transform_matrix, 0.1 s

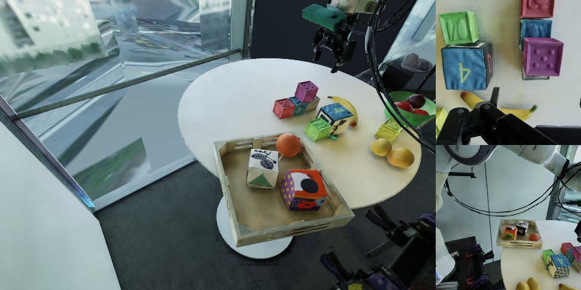R 684 -239 188, 0 -1 -100, 97 -25 0, 87. Camera 323 445 518, 57 -39 -72, -56 -83 0
matrix: 0.252 0.968 -0.001 0.684 0.968 -0.252 -0.012 -0.239 -0.012 0.002 -1.000 0.188; gripper: 0.087

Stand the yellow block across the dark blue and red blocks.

matrix: 0.248 0.969 -0.003 0.680 0.969 -0.248 -0.002 -0.237 -0.003 -0.003 -1.000 0.194
